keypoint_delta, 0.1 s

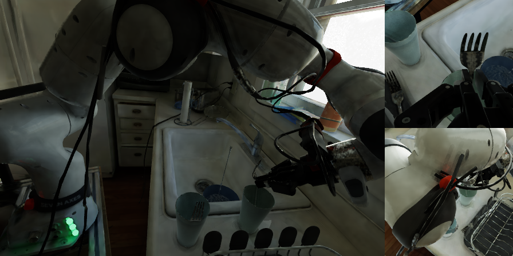R 231 312 366, -65 68 34, 47 1 88, 14. Camera 490, 5 42 90, 99 -12 0

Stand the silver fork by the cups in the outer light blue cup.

R499527495509504508495503485
